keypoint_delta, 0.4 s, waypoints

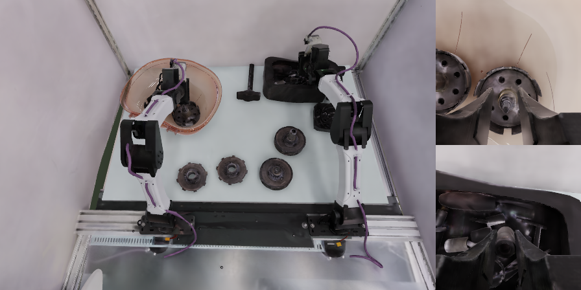R 327 842 823, -6 47 88, 100 -1 8, 24. L -198 832 673, 6 66 75, 100 0 -8, 31. Camera 950, -5 88 46, 100 6 0

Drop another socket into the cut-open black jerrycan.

R500497500490500499511501500 L500486487503519480494519481
